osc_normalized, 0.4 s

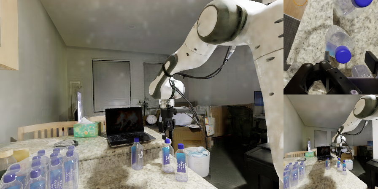R 513 -250 194, -1 2 -100, -2 100 2, 64. Camera 41 409 439, 71 -70 1, -70 -71 -3

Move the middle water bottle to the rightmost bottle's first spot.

[-0.002, -0.001, -0.051, -0.005, -0.009, 0.001, -0.44]
